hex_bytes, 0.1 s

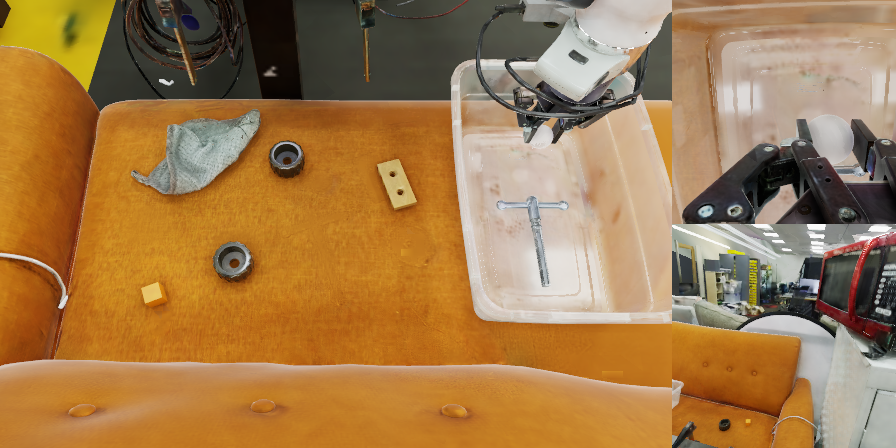R 310 570 449, 2 100 6, 100 -2 -6, 35. Camera 674, 0 89 46, 100 0 0

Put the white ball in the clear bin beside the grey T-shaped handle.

7F97FE868800800800FF8
